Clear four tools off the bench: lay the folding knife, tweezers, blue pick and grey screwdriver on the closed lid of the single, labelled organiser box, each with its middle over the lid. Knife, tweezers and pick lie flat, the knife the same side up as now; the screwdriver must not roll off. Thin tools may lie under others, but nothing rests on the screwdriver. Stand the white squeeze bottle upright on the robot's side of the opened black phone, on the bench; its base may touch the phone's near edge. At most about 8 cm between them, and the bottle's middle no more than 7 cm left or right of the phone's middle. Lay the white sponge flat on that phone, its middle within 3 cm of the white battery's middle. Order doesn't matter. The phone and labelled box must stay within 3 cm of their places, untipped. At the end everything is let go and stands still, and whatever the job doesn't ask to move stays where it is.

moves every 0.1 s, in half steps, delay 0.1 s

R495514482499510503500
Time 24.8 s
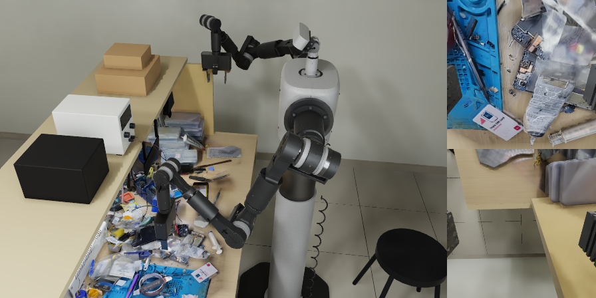C535 R491743750501600499402502518080e528733794 L447804538501600498514502599080e512786529

R490532466498518504500
R484556439494528506500
R479572418492540510500e499550469
R480580408492542510500e500554464
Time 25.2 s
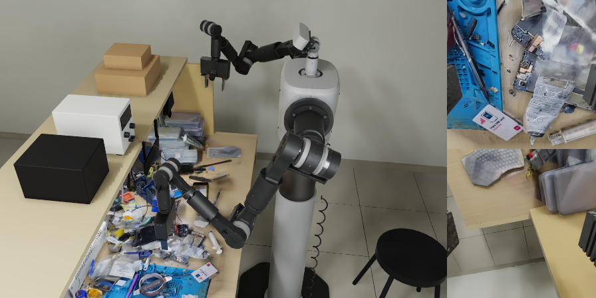C535 R487752738493600495409496542080e527741789 L447804538501600498514502599080e512786529

R479582411494542509500
R479584406494542509500
R479584403492542510500
R481582402492542510461
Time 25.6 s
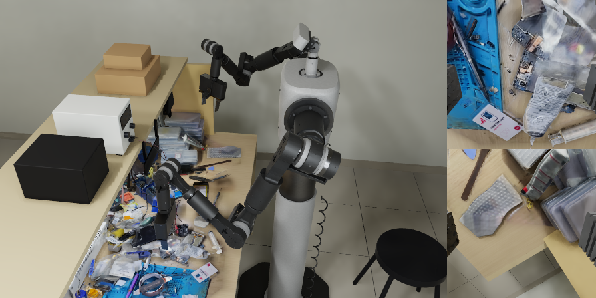C535 R481767721484599495427492568080e526752779 L447804538501600498514502599080e512786529

R482582404494542509461
R482582404494540509479
R484584400491542508495
R484584400491542508500
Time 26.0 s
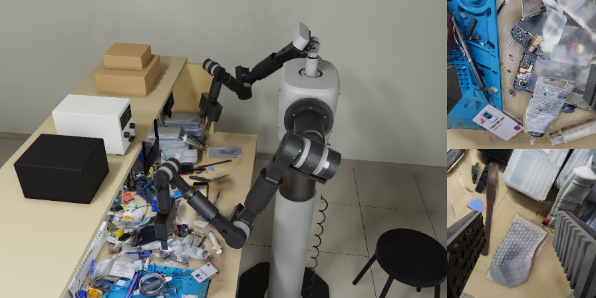C535 R474785699472596498461491592043e528765763 L447804538501600498514502599080e512786529

R484584400492542510500e512544420
R485584402494542509500e512536420
R485584405494540509500
R484584407494542509500
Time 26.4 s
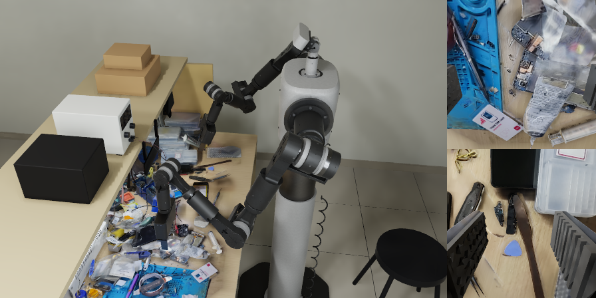C535 R469802680463593504496494600042e531775744 L447804538501600498514502599080e512786529

R488586412493540507500
R493578428494532506500
R500568445495526503500
R500548464497518502500
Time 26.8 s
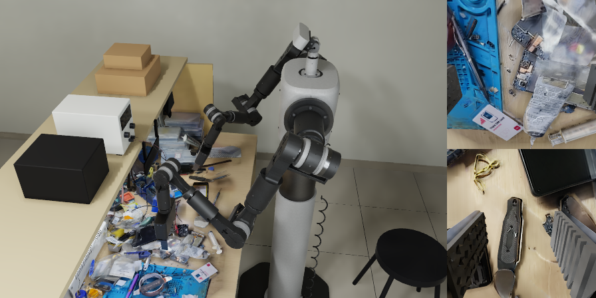C535 R465818665459591510523500597042e536781728 L447804538501600498514502599080e512786529

R502534477498512501500
R502518489
R503508498
R501504502
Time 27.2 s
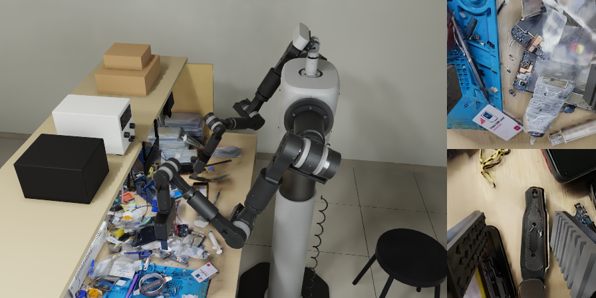C535 R465822662459591511528501596042e539782724 L447804538501600498514502599080e512786529

R501504502
R501504502
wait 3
R501506509
R504512517500498500500
R504526517
R503536515
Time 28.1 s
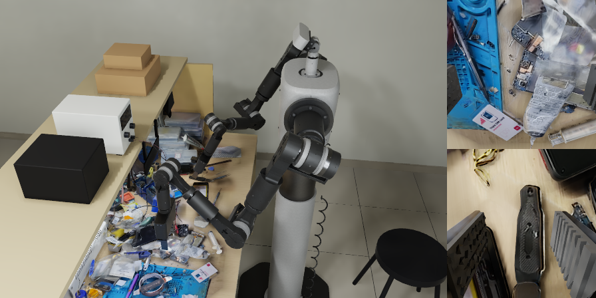C535 R465824664459590511528501596042e540783725 L447804538501600498514502599080e512786529

R504530509
R502522503
R501510502
hold
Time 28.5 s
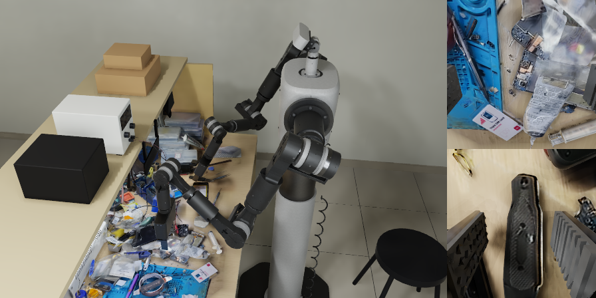C535 R466829665459591511527501596042e542785727 L447804538501600498514502599080e512786529

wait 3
R500502500
R500504500
hold
R500504500
R502506499
hold
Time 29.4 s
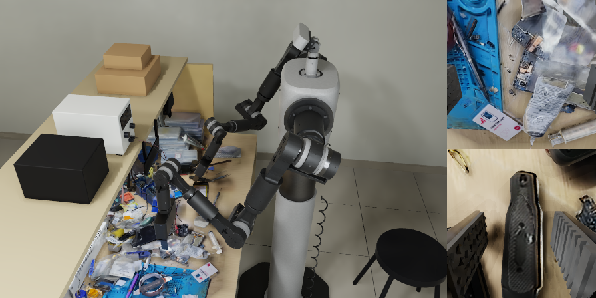C535 R466830665459591511527501596042e542785727 L447804538501600498514502599080e512786529

R500500500
hold
R500498500
R503498501
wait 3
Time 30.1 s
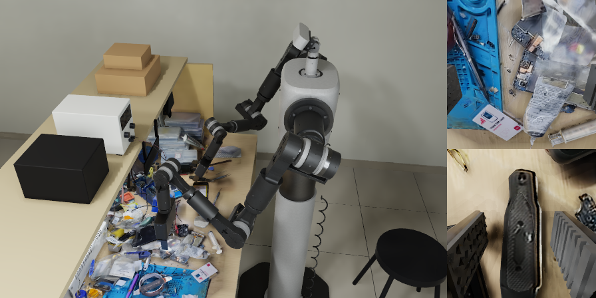C535 R466830665459591511527501596042e542785727 L447804538501600498514502599080e512786529

R500500500500500500460
R500500500500500500460
R500500500500500500476
R500500500500500500476
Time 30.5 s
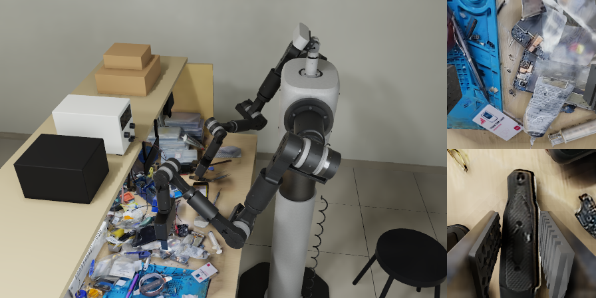C535 R466830665459591511527501596025e542784727 L447804538501600498514502599080e512786529

R499500498500500500476
R500482500
R500464500
R489432505500490500490
R482406512500480500490
R444434546499480503490
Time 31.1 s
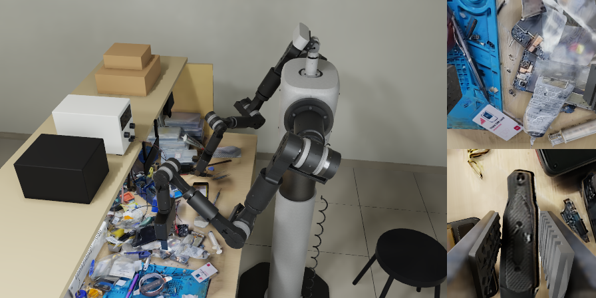C535 R466817666460591508520500598025e538782731 L447804538501600498514502599080e512786529

R414472573499480503490
R406494593501482502490
R406500593501484502490
R412502589503486501490
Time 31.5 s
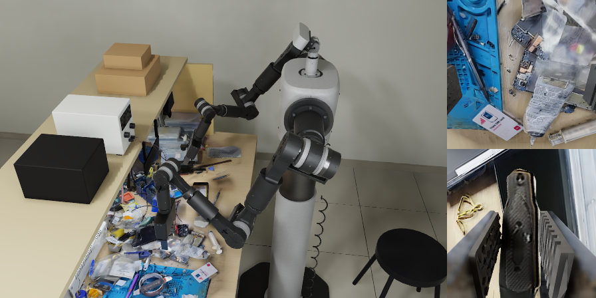C535 R450814679458591501504501600025e532776741 L447804538501600498514502599080e512786529

R416502584503486501490
R440518561501490502490
R463534541500496500490
R484532520
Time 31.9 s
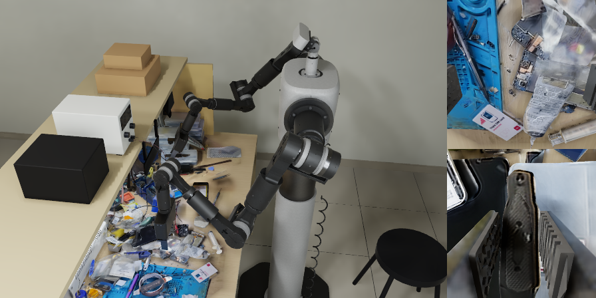C535 R434817694457590497494500600024e529772750 L447804538501600498514502599080e512786529

R497524507
R500512500
hold
hold
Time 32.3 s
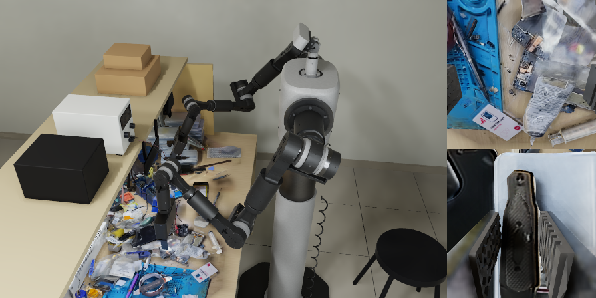C535 R434820695458591497495501600024e530772751 L447804538501600498514502599080e512786529

hold
R500500500500500500514
R500500500500500500508
hold
hold
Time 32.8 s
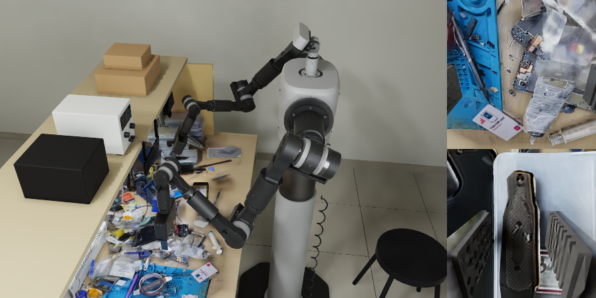C535 R434820695458591497495501600033e529772751 L447804538501600498514502599080e512786529

hold
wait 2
R503480501
R504462499
R544470490496516491500
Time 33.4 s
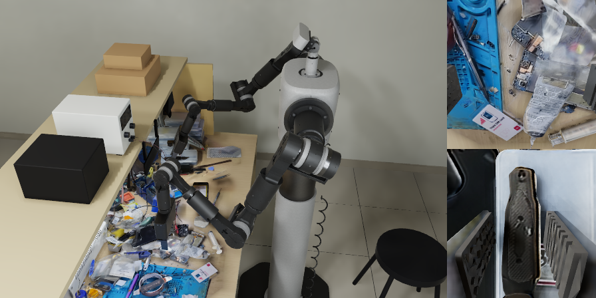C535 R435817694458591497494500600032e530773750 L447804538501600498514502599080e512786529

R584484483494534480500
R608502472492540474513
R622516467491544472513
R622520467491544472500
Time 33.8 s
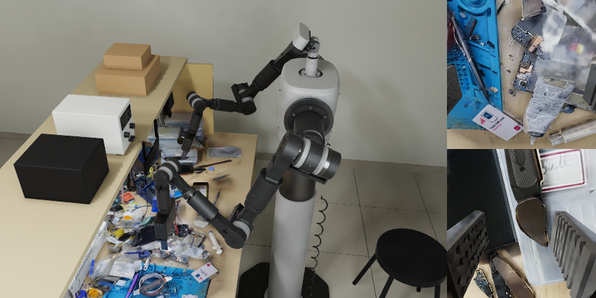C535 R454816692473596503522503598043e531775746 L447804538501600498514502599080e512786529

R621522468490544471500
R604518472491538475500
R587516476492530481500
R561512484496520486500
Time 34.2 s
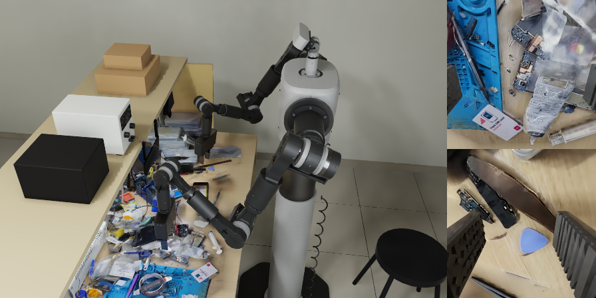C535 R480820686495600502554501584045e540783738 L447804538501600498514502599080e512786529

R541508490496512491500
R520504494497508495500
R505502497
hold
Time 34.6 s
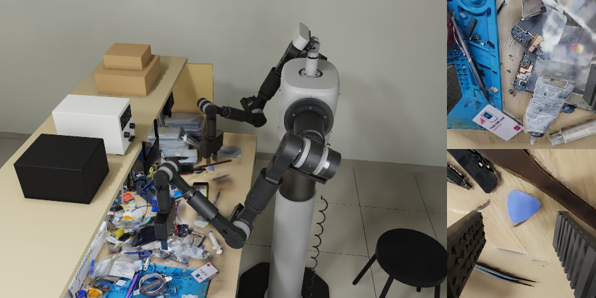C535 R485821685499600500559500581045e543786736 L447804538501600498514502599080e512786529

hold
hold
R500514500500502500500
R500528500500506500500
R503540501
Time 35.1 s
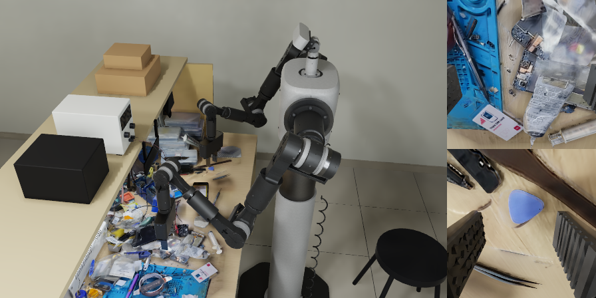C535 R484823684499600500560501580045e544786736 L447804538501600498514502599080e512786529

R503546501
R504534502
R504520502
R501510502
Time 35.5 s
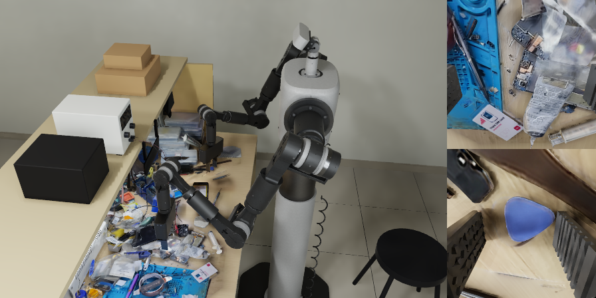C535 R484831684499600499562501579045e547788736 L447804538501600498514502599080e512786529

hold
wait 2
R500500500500502500495
R500502500500500500495
R500502500500500500491
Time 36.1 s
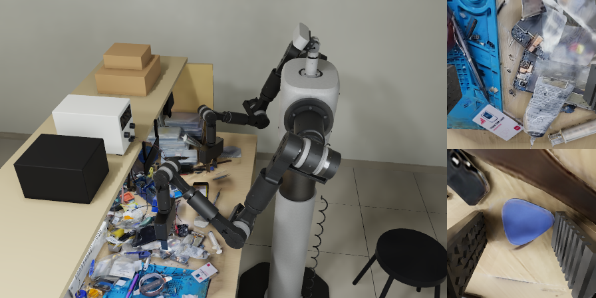C535 R484831684500600499562501578043e547788736 L447804538501600498514502599080e512786529

R502500499500500500495
R506504498502498499491
R503502501500500500495
R500500500500500500491
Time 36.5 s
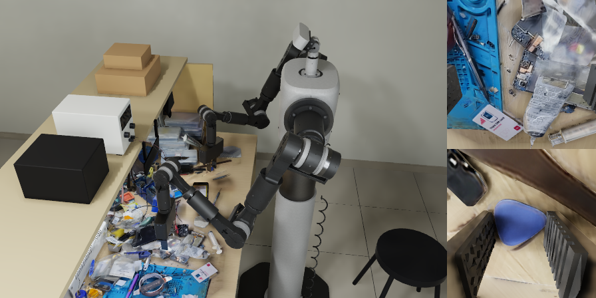C535 R484831684499600500562501578031e547788736 L447804538501600498514502599080e512786529

R501500502500500500491
R500500500500500500491
R500502500500500500495
R500500500500500500495
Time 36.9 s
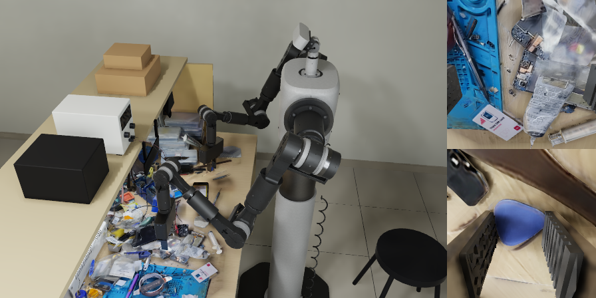C535 R484831685499600500562501578030e547788736 L447804538501600498514502599080e512786529

R500500500500500500495
R500500500500500500506
hold
hold
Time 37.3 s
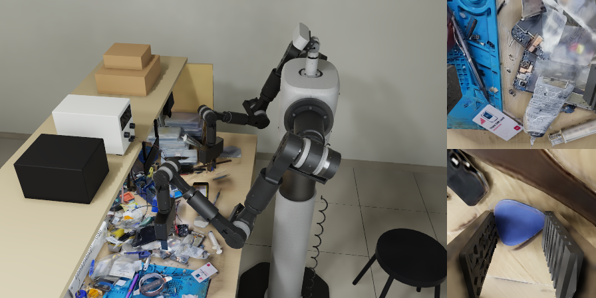C535 R484831685499600500562501578030e547788736 L447804538501600498514502599080e512786529

R500482500500498500490
R500464500
R492436503501474504490
R487416506503452508490
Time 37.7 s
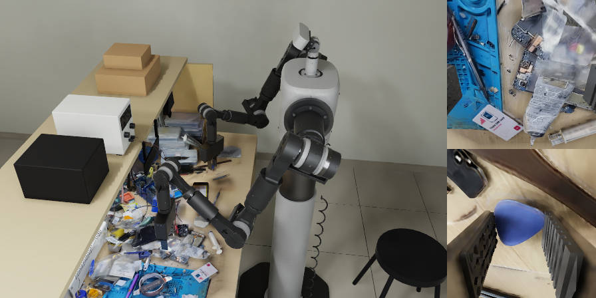C535 R485824684499600499554501584030e544785738 L447804538501600498514502599080e512786529

R453438526502446511490
R423464543502442511490
R413484557504446509490
R407496559504448509490
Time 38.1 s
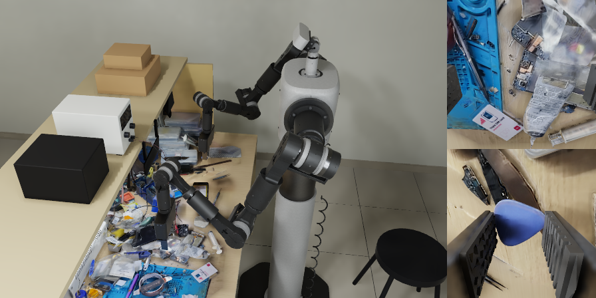C535 R474815690493600499518502598030e535779745 L447804538501600498514502599080e512786529

R434516546504466507490
R462532530504484502490
R486530514503492501490
R499522506
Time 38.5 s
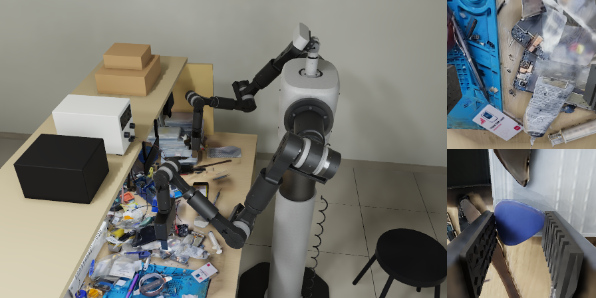C535 R462819697489599499495500600030e531773752 L447804538501600498514502599080e512786529

R500510500
R500502500
hold
hold
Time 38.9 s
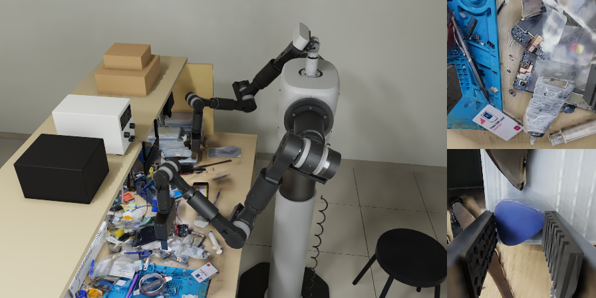C535 R462821697489599499494500600030e531773753 L447804538501600498514502599080e512786529

R500500500500500500514
R500500500500500500508
hold
hold
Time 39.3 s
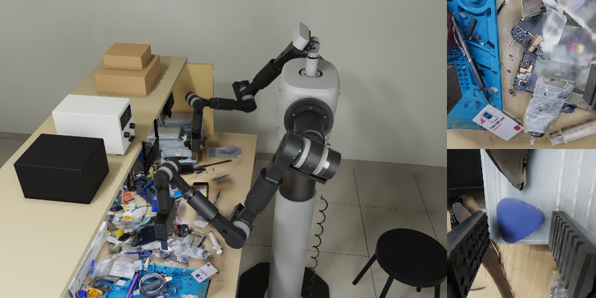C535 R462821697489599499494500600038e531773753 L447804538501600498514502599080e512786529

hold
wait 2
R502484499
R502466499
R530468473498490501500
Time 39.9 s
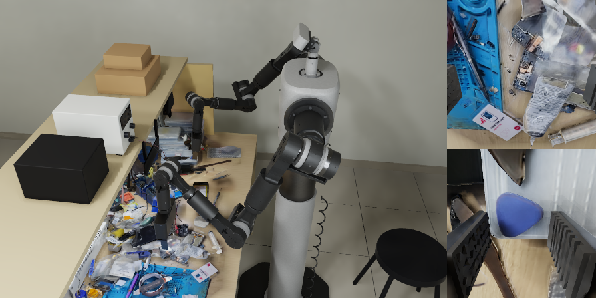C535 R463819698489599500494499600038e531773752 L447804538501600498514502599080e512786529

R560476449498480501500
R580494433500474500492
R588508423500472500492
R591512421500472500500
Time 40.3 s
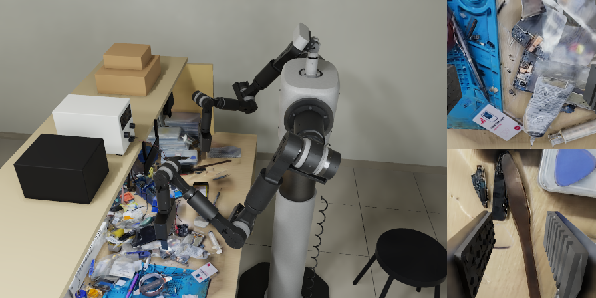C535 R478816685489599498477500597031e533776750 L447804538501600498514502599080e512786529

R591512423500472500500
R575510436499476498500
R561508448499482498500
R543506464500488500500
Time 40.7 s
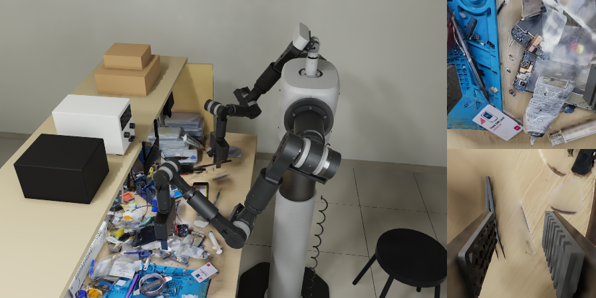C535 R492818673490599496462500592030e536779746 L447804538501600498514502599080e512786529

R531504475500490500500e494496499
R516502487e491492504
hold
hold
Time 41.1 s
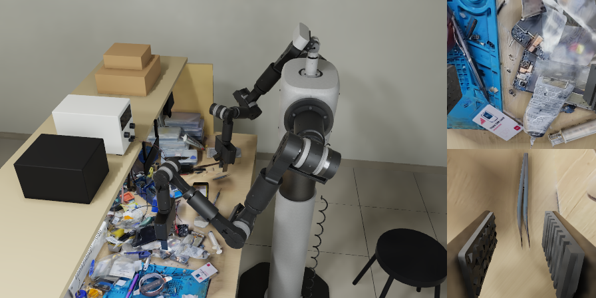C535 R498819668491599495456500590030e537779744 L447804538501600498514502599080e512786529

hold
R497514499500502500500
R496532501500504500500
R498546501
R501556502500504500500
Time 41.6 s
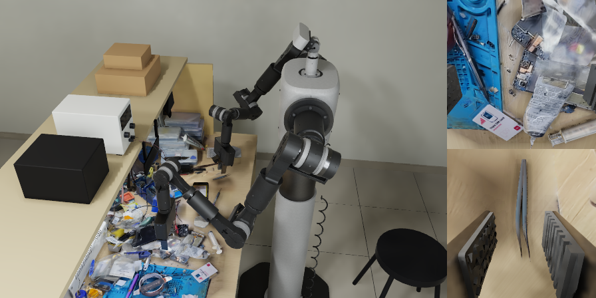C535 R497822667490599495458500591030e538780744 L447804538501600498514502599080e512786529

R501542502
R504526502e501498509
R503510501e496494508
hold
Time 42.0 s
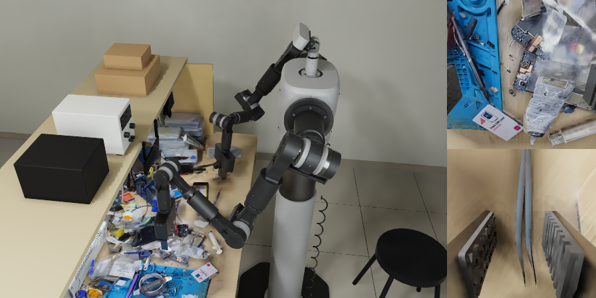C535 R497830667490599495459500591030e540782745 L447804538501600498514502599080e512786529

hold
hold
R500502500
R500504500
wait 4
R500500500500500500469
R500500500500500500469
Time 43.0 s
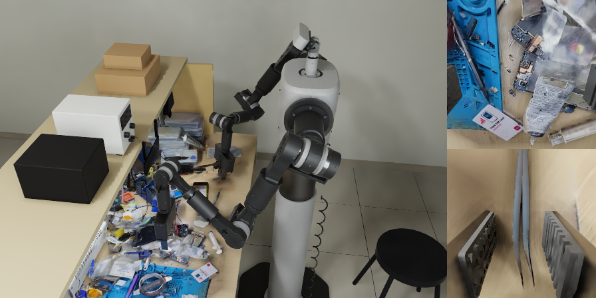C535 R497830668490599495459500591013e540781746 L447804538501600498514502599080e512786529

R500500500500500500487
R500500500500500500488
R500500500500500500488
R500500500500500500488
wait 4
R500482500
R500464500
R490432507500508500490
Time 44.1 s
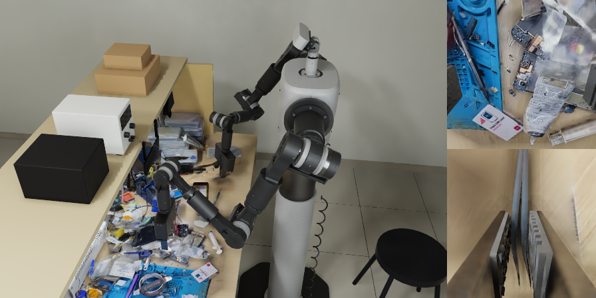C535 R498828668490599496459500591012e538780746 L447804538501600498514502599080e512786529

R481406515500516500490
R447434542499518503490
R419474573499518503490
R411494590500520500490e481468563
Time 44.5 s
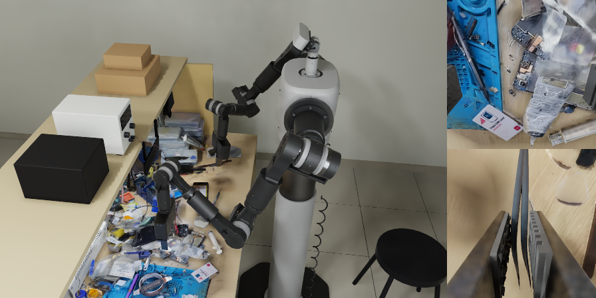C535 R488815677490599497471500596012e533775749 L447804538501600498514502599080e512786529

R410500593500520500490e484466559
R408502597501520502490
R411502594501520502490
R417500588502518499490
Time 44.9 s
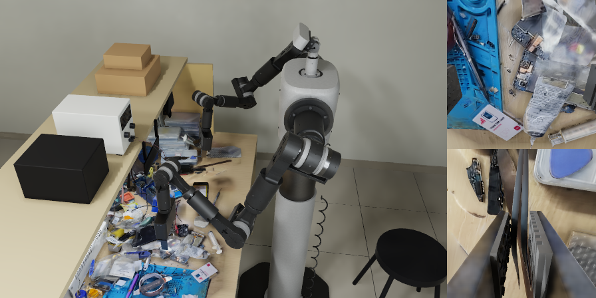C535 R472815693489599498483500598012e531770758 L447804538501600498514502599080e512786529

R421500583502516499490
R441516560500512500490
R465534538500510500490
R486532519
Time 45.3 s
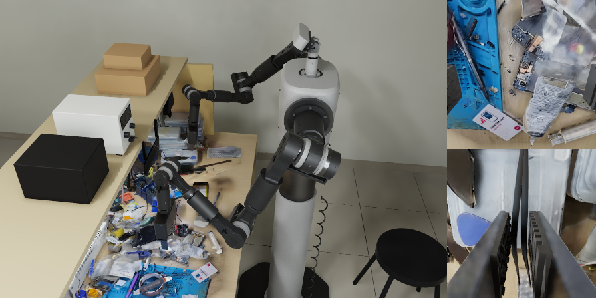C535 R456818708489599499494500600012e529766762 L447804538501600498514502599080e512786529

R499522506
R500510500
R502504499
hold
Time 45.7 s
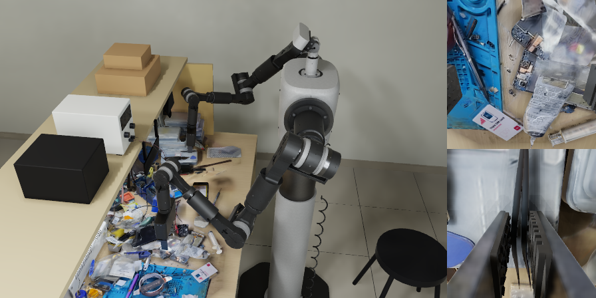C535 R456821709489599499495500600012e529767762 L447804538501600498514502599080e512786529

hold
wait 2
R500500500500500500514
R500500500500500500508
hold
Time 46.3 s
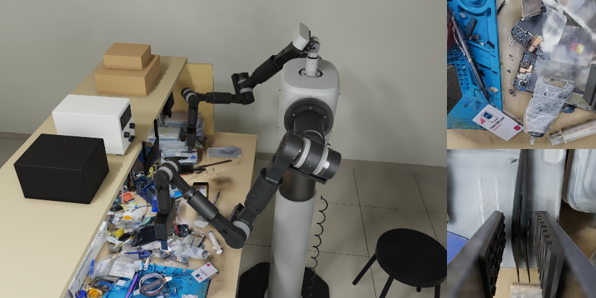C535 R456821709489599499495500600020e529767762 L447804538501600498514502599080e512786529

hold
hold
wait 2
R500480500
R501462497
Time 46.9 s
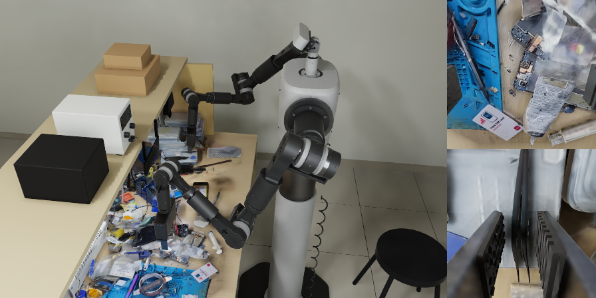C535 R457820709490599500494500600020e529767762 L447804538501600498514502599080e512786529

R515464457498482504500
R529474416496464505500
R540490394498456504500
R545500384496454505500
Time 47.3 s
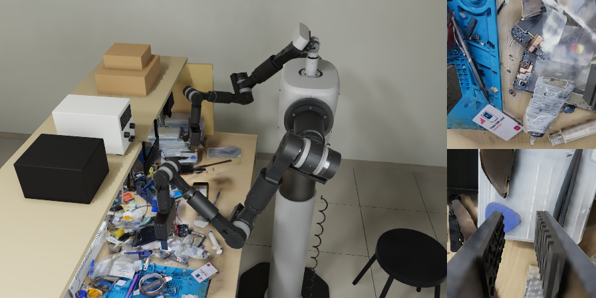C535 R462815695488599496473501596020e527767758 L447804538501600498514502599080e512786529

R547504378496454505500
R548506380496454505500
R548504377495452503508
R549504379497452502508
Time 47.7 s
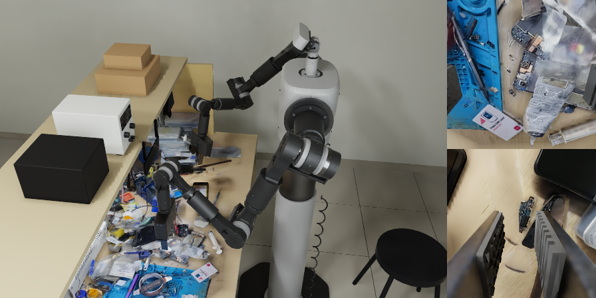C535 R471816670487598488441502581025e526769748 L447804538501600498514502599080e512786529

R549504379496454505500
R549504379496454505500
R548502380496454505500
R548502380496454505500
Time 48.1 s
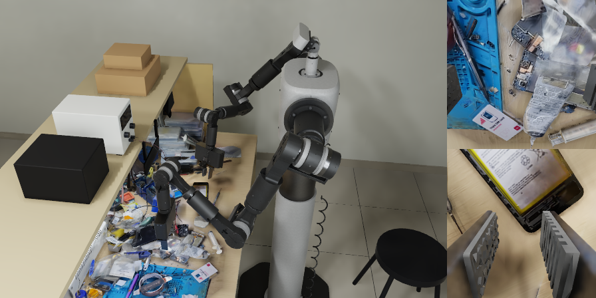C535 R482817644489598481416501555028e524769734 L447804538501600498514502599080e512786529

R543502398497460502500
R536500414497468502500
R523500437498478501500
R516500456498484501500
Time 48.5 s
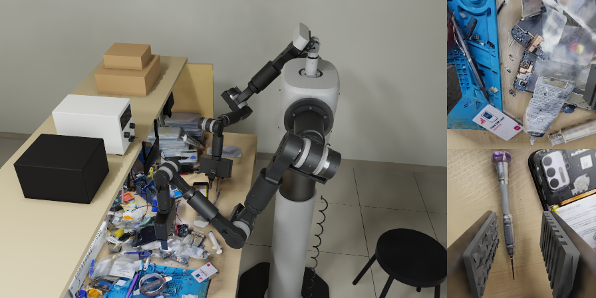C535 R488818628492597477406500534028e523768724 L447804538501600498514502599080e512786529

R510500479498492501500
R504500495
hold
hold
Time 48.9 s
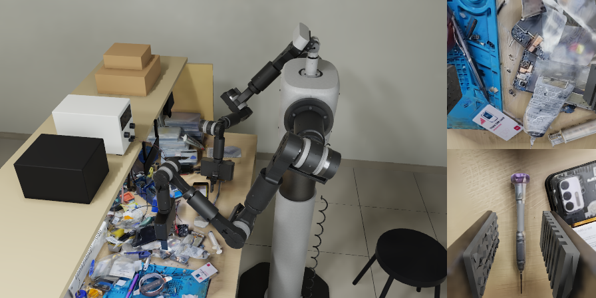C535 R490818624493597476404500529028e523768720 L447804538501600498514502599080e512786529

R501514502
R501532504
R502548506
R503556508502498499500
R503542505
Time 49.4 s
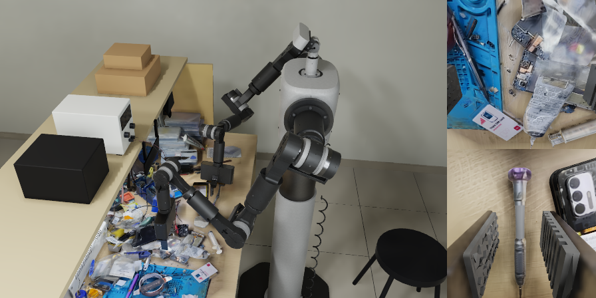C535 R490824624493597476404500528028e524769721 L447804538501600498514502599080e512786529

R501524502
R500510500
hold
hold
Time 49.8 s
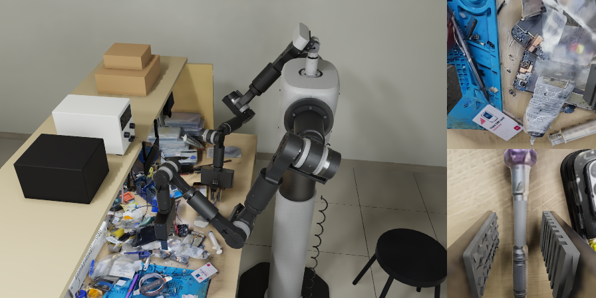C535 R490829624493597476404500528028e526771721 L447804538501600498514502599080e512786529

hold
R501500502500500500472
R500500500500500500472
R500500500500500500489
